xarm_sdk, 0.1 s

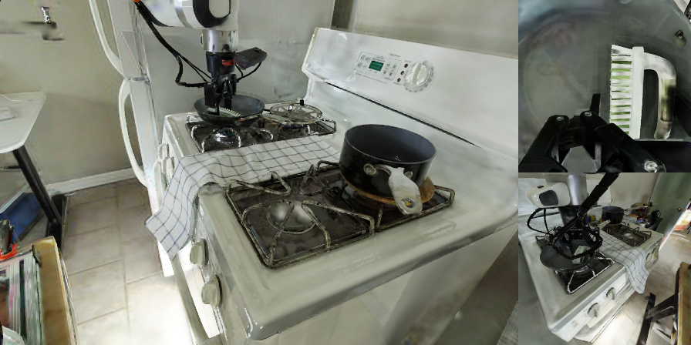R 589 286 69, -1 -1 -100, -83 -55 1, 74. Camera 224 -375 348, 52 67 -53, 81 -59 4
arm.set_servo_cartesian([588.8, 286.3, 69.1, 179.6, -0.1, -56.4])
arm.set_gripper_position(711)

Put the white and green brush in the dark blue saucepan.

arm.set_gripper_position(330)
